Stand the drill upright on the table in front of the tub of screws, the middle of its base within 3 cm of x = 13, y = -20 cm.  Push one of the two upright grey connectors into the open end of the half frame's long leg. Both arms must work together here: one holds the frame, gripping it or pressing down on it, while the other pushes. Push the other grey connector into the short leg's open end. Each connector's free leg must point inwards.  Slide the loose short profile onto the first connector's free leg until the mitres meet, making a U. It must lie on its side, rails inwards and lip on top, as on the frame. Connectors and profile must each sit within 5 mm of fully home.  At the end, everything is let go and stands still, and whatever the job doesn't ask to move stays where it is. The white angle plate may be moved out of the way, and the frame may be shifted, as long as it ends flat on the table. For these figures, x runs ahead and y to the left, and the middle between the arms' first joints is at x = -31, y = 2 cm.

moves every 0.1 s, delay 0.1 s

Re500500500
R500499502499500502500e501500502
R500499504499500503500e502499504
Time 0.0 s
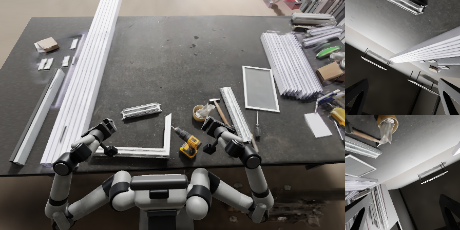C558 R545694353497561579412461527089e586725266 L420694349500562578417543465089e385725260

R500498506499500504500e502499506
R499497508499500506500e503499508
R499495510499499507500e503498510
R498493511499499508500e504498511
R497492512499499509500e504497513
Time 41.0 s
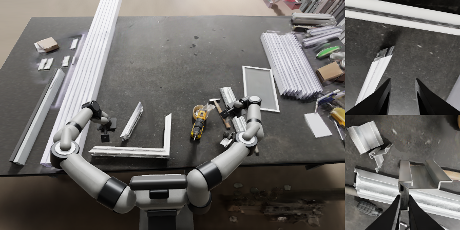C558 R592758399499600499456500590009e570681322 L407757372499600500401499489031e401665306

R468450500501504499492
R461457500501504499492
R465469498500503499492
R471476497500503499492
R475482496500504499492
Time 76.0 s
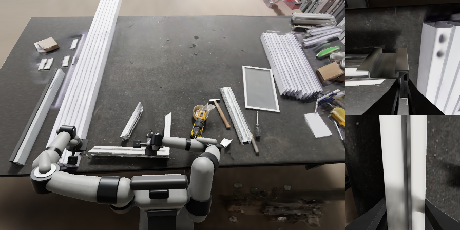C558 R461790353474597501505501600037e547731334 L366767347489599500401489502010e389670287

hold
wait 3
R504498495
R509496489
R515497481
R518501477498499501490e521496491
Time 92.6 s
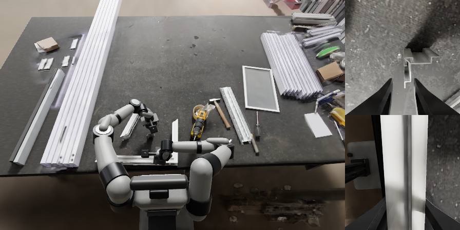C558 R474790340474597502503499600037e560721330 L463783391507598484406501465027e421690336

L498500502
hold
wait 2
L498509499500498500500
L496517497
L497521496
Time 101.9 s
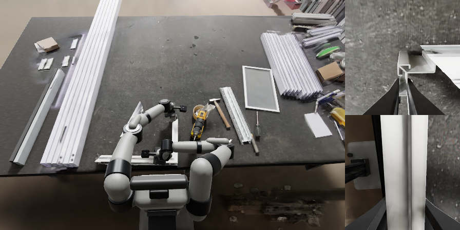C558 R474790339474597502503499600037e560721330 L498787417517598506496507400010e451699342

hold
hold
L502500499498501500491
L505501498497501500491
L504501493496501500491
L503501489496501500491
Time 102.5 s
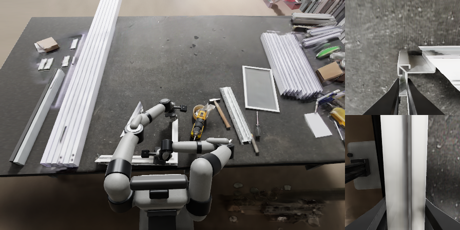C558 R474790339474597502503499600037e560721330 L498787416517599503496504400010e453699342

L497502491
L496501491
L496500493
L497500495
L497500494
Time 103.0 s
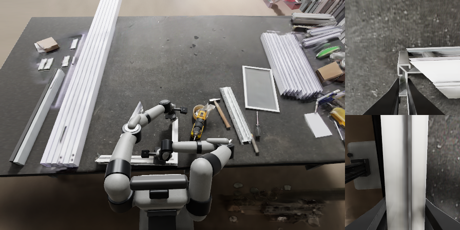C558 R474790339474597501503499600037e560721330 L498787412518598499494500400010e449699342

L498500492
L499500492
L498500496
L498500496
L499501493
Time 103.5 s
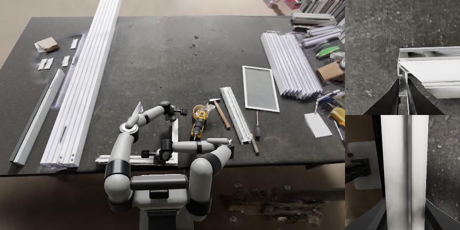C558 R474790339474597501503499600037e560721330 L498787409518598500494501400010e447698342

L500500492
L499500495
L498501497
L499501498
L500501497
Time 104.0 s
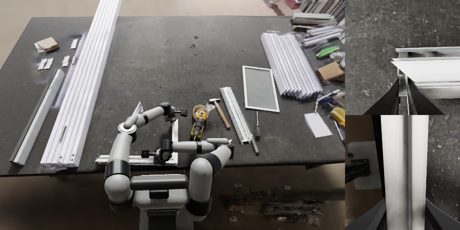C558 R474790339474597501503499600037e560721330 L498787408518598501494502400010e445697342

L500501498
L499501498
L499501498
L500501498
L501501498
L500501498
L500501498
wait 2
L500500500500500500514
L500500502500500500508
L487499503500500500506
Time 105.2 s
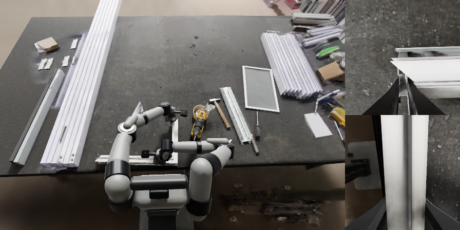C558 R474790339474597501503499600037e560721330 L498787407517598501494502400013e444697342

L472498504
L471479505501500500508
L474461509501499501508
L476460509503504502508
L477470508504509501505
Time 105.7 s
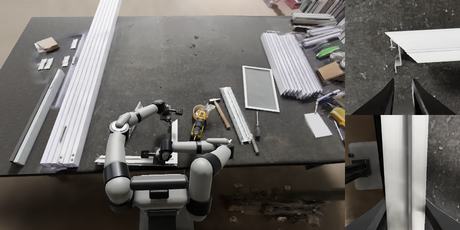C558 R473790339474596501502500600037e560721330 L490779406518598498492499400024e436691340

L474484504504514501500
L470495502504516503500
L470498501504517503500
L471498501504518502500
L471496502504518502500
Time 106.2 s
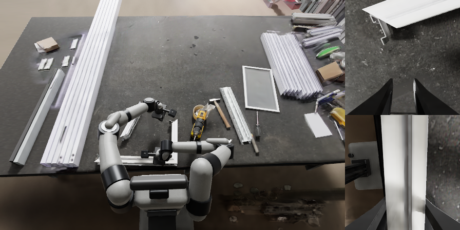C558 R473790339474596501502500600037e560721330 L480774403515599495464501407026e428685337

L470497501504518502500
L471499500503518502500
L471499499503518502500
L471499500504517502500
L469499501504517502500
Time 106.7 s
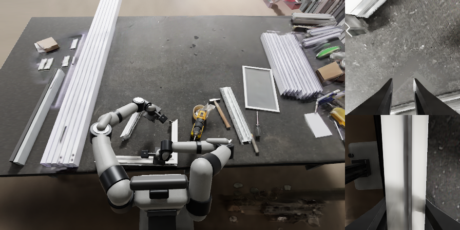C558 R473790339474596501502500600037e560721330 L468773399512599493434502425026e421683334

L470499501504517501500
L469499502503517501500
L470499502504517501500
L471499502504517501500
L473499500503517501500
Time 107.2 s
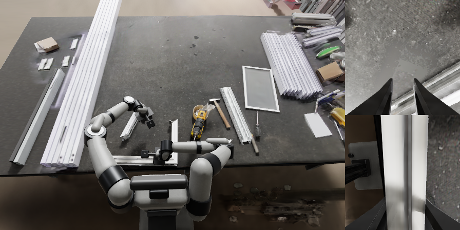C558 R473790339474596501502500600037e560721330 L455773396506600493412502452026e416682331

L472499501503517501500
L472499501503517500500
L473499500503517500500
L474500499503517501500
L475501499503517501500
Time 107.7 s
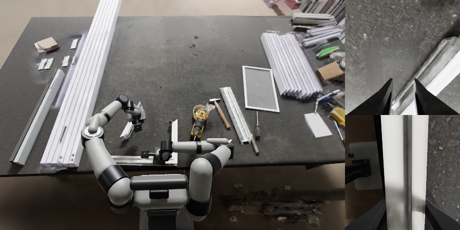C558 R473790339474596501502500600037e560721330 L443773393501600495401501485026e414683330

L474502498502517500509
L472503497502517500509
L483503497501509500506
L486504497500508499515
L485504498501511499515
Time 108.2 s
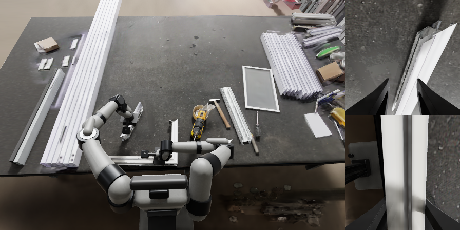C558 R473790339474596501502500600037e560721330 L432775391499600498401499511037e409685329

L483505497501510499508
L486504497500505499500
L490503498500504499514
L492502499501506500514
L491502499500506500509
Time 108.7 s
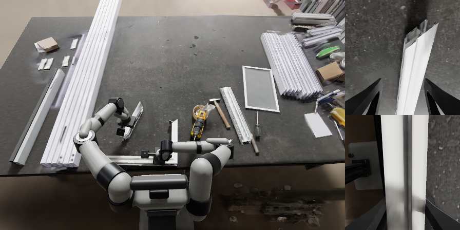C558 R473790339474596501502500600037e560721330 L427777390499600499403499526056e406688327

L490502499500505499500
L490502499500504499500
L490502498500504500500
L492501499500504500500e500497498
L495499501e501496499
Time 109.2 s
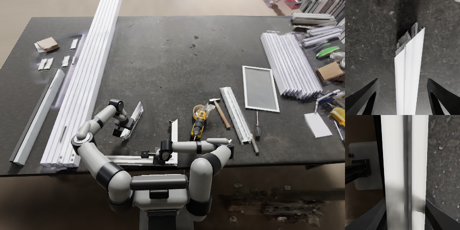C558 R473790339474596501502500600037e560721330 L424778388500600499406500535061e404689326

L496499502
L496497505
L496497505
L497497505
L497498503
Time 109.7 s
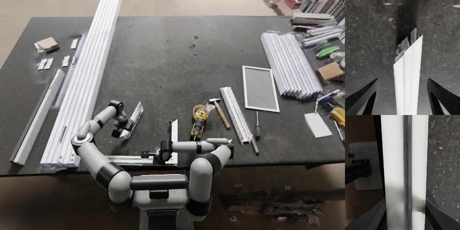C558 R473790339474596501502500600037e560721330 L423779387499600498407500536061e404689326

L499499501
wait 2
L499508502500499500500
L497517504
L499523501
Re500491503 L502527496
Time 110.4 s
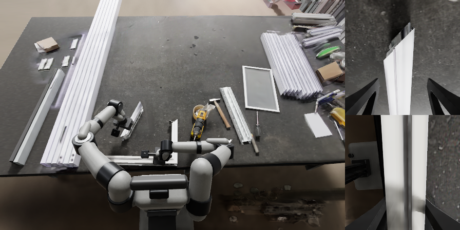C558 R473790339474596501502500600037e560721330 L421783390499600500406499535061e404691327

Re500490503 L503520497
L502513498
L502506499500500499460
L501503499500500499460
L501501498500500500460
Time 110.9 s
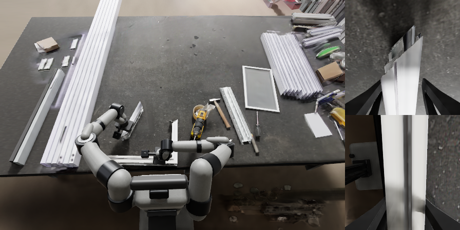C558 R473790339473596500503500600037e560719331 L422788390500600499406500535042e405695328

L501502498500500500464
L501502499500500500464
L501502499500500500464
L501502499
hold
hold
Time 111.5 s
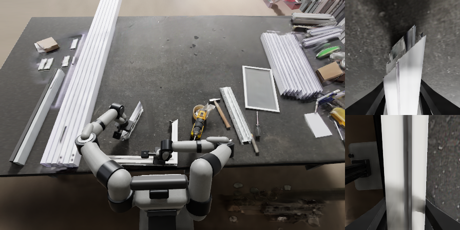C558 R473790339473596501503500600037e560719331 L422788390500600500406500535037e405695328

hold
R500500500502499500490
R499500500504499500490
R499499500505500500490 L494495496500498500490
R499499502505500500490 L486489494500496500490
R499499503504500500490 L474490488499494500490
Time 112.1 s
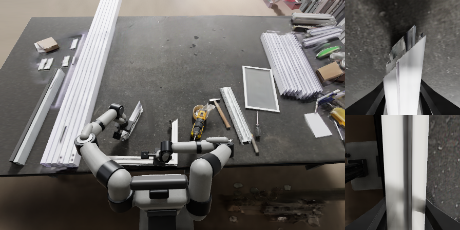C558 R473790339474596505502496600037e560719331 L422788389501600500406501534037e404694327

R499499503 L463493487499492502490
R500499504 L467495490500493502490
R500499504 L470495491500494501490
R500499504 L469495489500493500490
R499499504 L474495489500494500490
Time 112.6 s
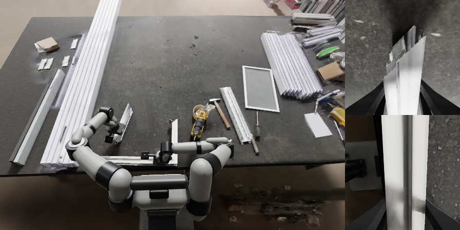C558 R473790338474596506502495600037e560720331 L408787383500600499403500522037e398691321

R499499504 L470496487500493500490
R500499504 L470496487500493500490
R500499504 L474496489499494500490
R500499504 L471497488499493500490
R499499504 L471497488500493500490
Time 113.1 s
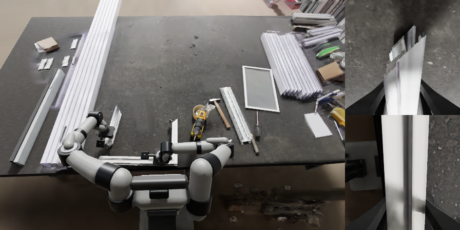C558 R473790338474596506502495600037e560720331 L395787376500600499401500511037e393689314

R499499504 L471497489500493500490
R499499503e500496501 L480496493499496500490
R500499504 L490497491499498500490
R500500503 L493497487
R499500503 L493497486
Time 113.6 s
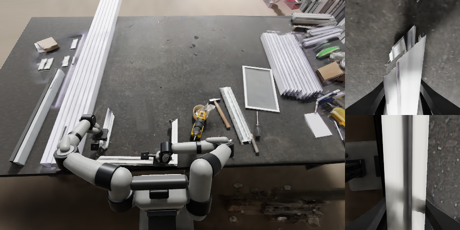C558 R473790338474596506502494600037e560719331 L387787371501600499400501504037e391688311

R500500503 L491496490500498501490
R500500503 L495498496
R499500503 L498501500
R499500503 L498503500
R500500503 L498504500
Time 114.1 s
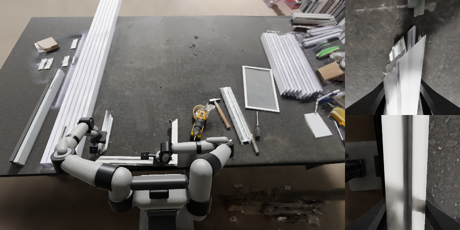C558 R473790338474596506502494600037e560719331 L385788368501600499400501502037e389687308

R500500503 L498504501
R499500503 L498507500
R499500503 L498507500
R500500503 L498507500
R499500503 L498507500
R499500503 L498507500
R500500503 L498507500
R499500503 L498507500
R499500503 L498507500
R500500503 L498507500
R500500503 L498507500
R499500503 L498507500
R499500503 L498507500
R499500503 L498507500
R499500503 L498507500
R500500503 L495502498
R500500503 L491496496500501501490
R499500503 L492497494
R499500503 L493498491
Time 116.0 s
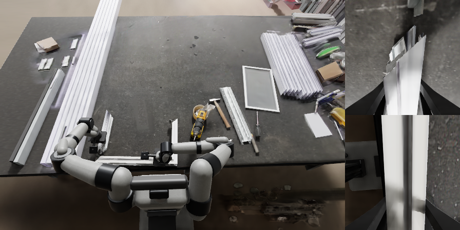C558 R473790338474596506502494600037e560719331 L385788368502600500400502503037e389687308

R500500503 L493498487
R499500503 L493499484
R499500503 L495498488
R500500503 L499498491
R500500503500500500490 L501498493
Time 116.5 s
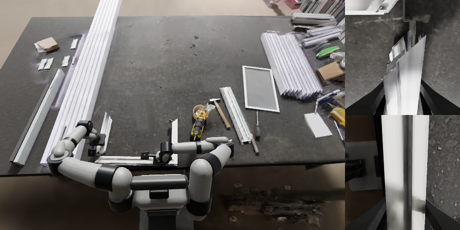C558 R473790338474596506502494600037e560719331 L384788364500600500400500504037e388685305

R499500503 L502499492
R500500504 L502498492
R500500504500501501490 L502498491
R500500504 L500498492
R499499503 L499498494
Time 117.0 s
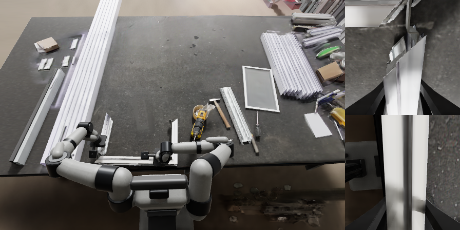C558 R473790338474596506502494600037e560719331 L386788362500600500400500504037e388684303

R499499503 L499498496
R499499504 L499499496
R499499504 L499499496
R499500503 L499498496
R499500503 L499499497
R499499504
R499499504
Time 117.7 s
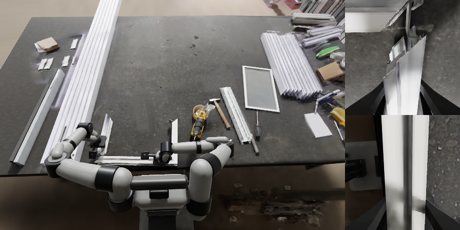C558 R473790338474596506502494600037e560719331 L385788361500600500400500503037e387684302

R499499504
R499499504
R499499504
R499499504
R499499504
R499499504 L499500494
R499499504 L498500488
R500500504 L495500490
R499499503 L492500496
R499499503 L494499497
R499499504 L497499497
